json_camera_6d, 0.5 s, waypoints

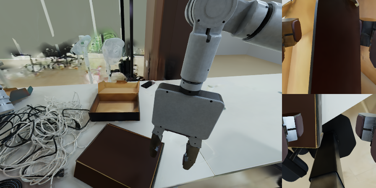R 103 230 443, -4 84 54, 93 23 -30, 101. L -1075 153 619, -91 39 15, 31 40 86, 102. Base. Camera 609, 3 -84 -54
{"right": {"position": [0.103, 0.230, 0.443], "rotation": [0.378, -0.484, 0.789, 0.925, 0.231, -0.301], "gripper": 0.101}, "left": {"position": [-1.075, 0.153, 0.619], "rotation": [-0.280, -0.830, 0.483, 0.313, 0.397, 0.863], "gripper": 0.102}, "base": [0.000, 0.000, 0.000]}

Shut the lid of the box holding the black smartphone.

{"right": {"position": [0.107, 0.230, 0.443], "rotation": [0.378, -0.484, 0.789, 0.925, 0.231, -0.301], "gripper": 0.101}, "left": {"position": [-1.043, 0.108, 0.543], "rotation": [-0.384, -0.901, 0.202, -0.002, 0.219, 0.976], "gripper": 0.101}, "base": [0.000, 0.000, -0.002]}
